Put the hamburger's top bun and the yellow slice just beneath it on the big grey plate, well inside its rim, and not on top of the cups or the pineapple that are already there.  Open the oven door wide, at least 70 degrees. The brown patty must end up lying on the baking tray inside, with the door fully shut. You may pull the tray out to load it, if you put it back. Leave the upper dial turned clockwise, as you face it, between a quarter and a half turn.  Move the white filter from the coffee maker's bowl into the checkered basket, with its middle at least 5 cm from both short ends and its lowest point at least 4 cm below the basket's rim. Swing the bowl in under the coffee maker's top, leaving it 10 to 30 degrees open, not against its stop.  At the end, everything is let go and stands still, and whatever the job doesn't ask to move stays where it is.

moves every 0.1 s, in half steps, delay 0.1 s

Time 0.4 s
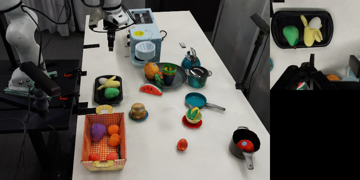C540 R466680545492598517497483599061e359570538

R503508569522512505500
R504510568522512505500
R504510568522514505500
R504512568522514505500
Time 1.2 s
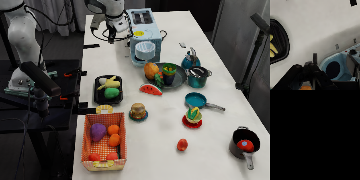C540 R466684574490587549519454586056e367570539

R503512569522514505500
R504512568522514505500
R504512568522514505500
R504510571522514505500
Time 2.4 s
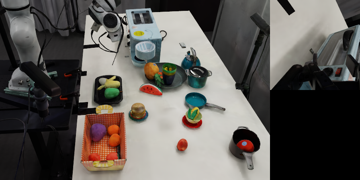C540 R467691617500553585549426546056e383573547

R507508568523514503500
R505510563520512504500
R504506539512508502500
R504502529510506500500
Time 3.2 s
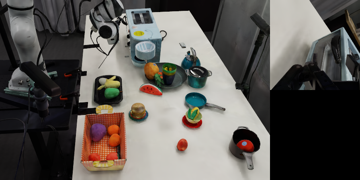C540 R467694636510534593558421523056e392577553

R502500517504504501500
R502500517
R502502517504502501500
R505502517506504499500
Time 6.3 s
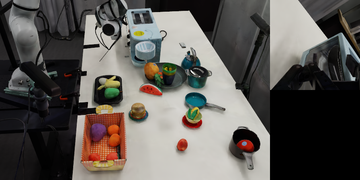C540 R472700664513529595559421516056e403586565

R502516510
R488506496501500496500
R471508494503500490500
R458514494504500488500
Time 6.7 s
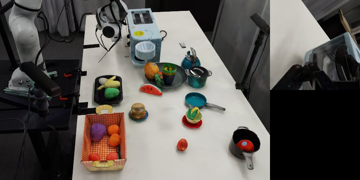C540 R471704666514528595557419515056e406588567

R458514494503500487500
R465512495503500487500
R471510494503500490500
R477510494504500493500
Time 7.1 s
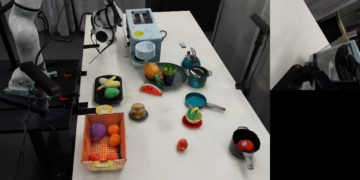C540 R463707665516525596550414514056e405588567

R487506497
R488502496503502497500
R488498496
R485496493
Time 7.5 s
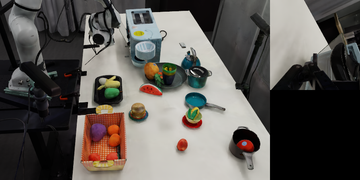C540 R460709664517523596547413512056e405588568

R485494493500502497500
R485494493
R485496493
R493496496
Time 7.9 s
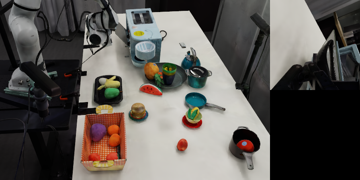C540 R457709662519523595546412512056e404587567

R498496499
R500496500
R500496500
hold
hold
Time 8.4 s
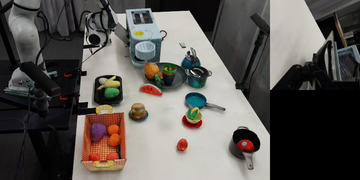C540 R456708662519523596546412512056e403587567

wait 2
R495522493500510500500
R489544486496520502500
R480564489494522501500
R477558502496516499500
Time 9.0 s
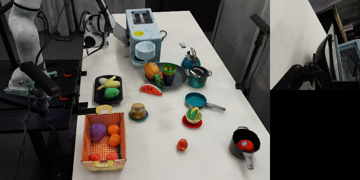C540 R455714660527524593547412509056e404588568

R487556507497510500500
R488556506497506500500
R493534505
R490524500
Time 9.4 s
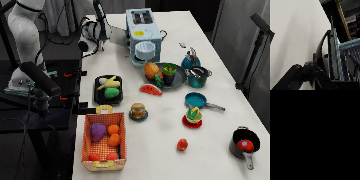C540 R451725660534527590548413508056e409593573

R485522496
R481528492
R482516490
R486502491
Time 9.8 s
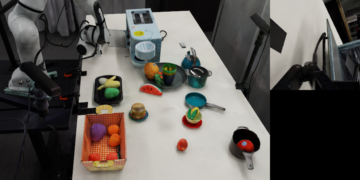C540 R449730659534526590548413508056e411596574

R485496490e503494487
R484500492e506498487
R488502490
R486500491
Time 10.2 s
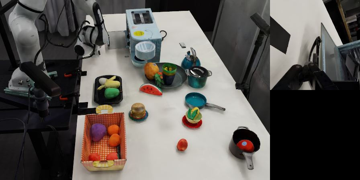C540 R446729657534526590548412507056e411596573

R485498496
R490500497
hold
hold
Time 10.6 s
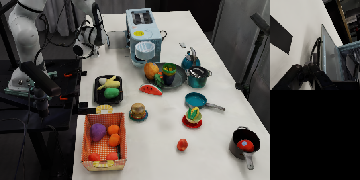C540 R444729656534526590548412507056e411595572

hold
hold
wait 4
R500456484494502511500
R500410469488502518500
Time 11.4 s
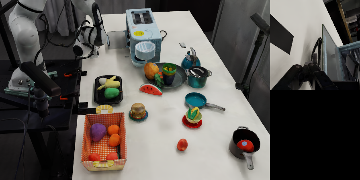C540 R444729656534527590549413508056e408593571

R509384445483500525500
R515398435483500527500
R526448433485500524500
R528468440488500518500
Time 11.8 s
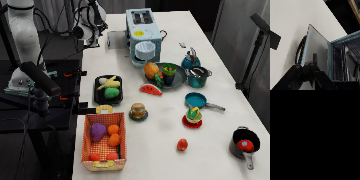C540 R447708645529543586563424516056e388576559

R525476443489498517500
R519480461494500511500
R518478458494500511500
R520482450490500515500
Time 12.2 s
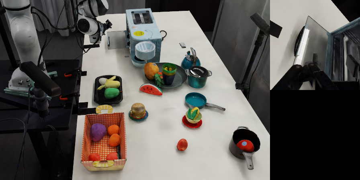C540 R452703635525551583570432521056e380573553

R535468435489500517500
R523474459493500512500
R516484461493500512500
R522482451490500515500
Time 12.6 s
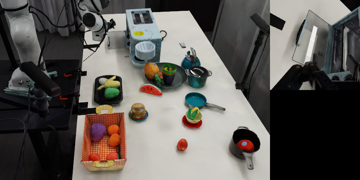C540 R457699625519558579577441524056e375571549

R535466435489500517500
R520474460493500512500
R519484461493500512500
R526482452491500514500
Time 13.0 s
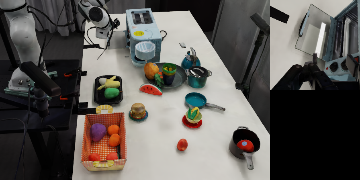C540 R462694615514564575582450527056e372571546

R539470436490500518500
R521476458494500513500
R523486462491500511500
R534486455490500512500
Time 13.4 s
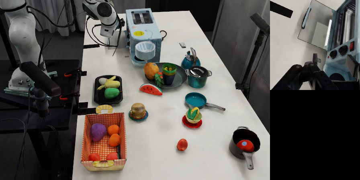C540 R468690606507569572587460530056e372571544

R550480442490500515500
R533486460496500512500
R534496468494500511500
R542496464491500511500
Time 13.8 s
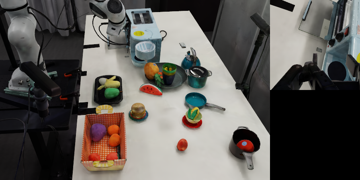C540 R475687597502573568590469531056e377571543

R559490450491500514500
R540494463494500511500
R538498469494500508500
R547500468492502509500
